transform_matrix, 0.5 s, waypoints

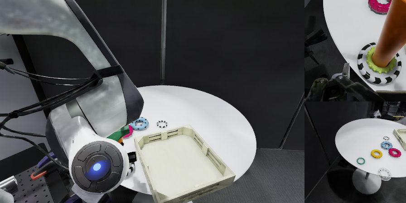R 346 -123 97, 33 59 -74, 87 -49 0, 88. Camera 185 -484 536, 60 63 -49, 72 -69 0
matrix: 0.357 0.873 0.333 0.346 0.643 -0.488 0.590 -0.123 0.677 0.003 -0.736 0.097; gripper: 0.088

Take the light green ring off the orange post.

matrix: 0.361 0.873 0.329 0.347 0.644 -0.489 0.589 -0.129 0.675 0.000 -0.738 0.092
